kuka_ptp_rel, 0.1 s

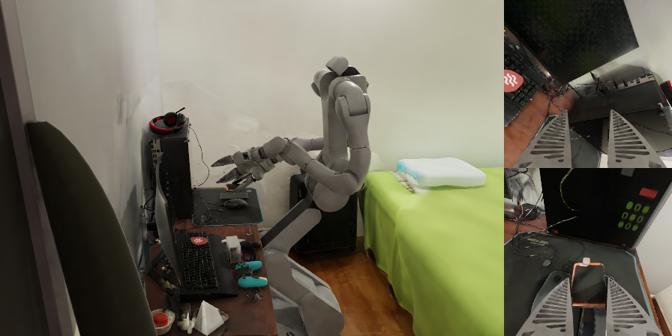R joints -122 0 28 -113 -11 -16 30, 384 -428 95, 79 -4 -61, 9 -98 19, 61. L joints 93 18 42 -130 -76 -4 55, 494 -83 303, 79 -37 -48, 25 -53 81, 69. Camera 549 1780 1007, -11 -93 -34, -99 11 0

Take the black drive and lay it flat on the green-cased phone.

R: PTP_REL {A1 -0.34, A2 1.73, A3 3.11, A4 1.05, A5 1.91, A6 1.22, A7 2.24}
R: GRIP(55.3)
L: GRIP(70.5)
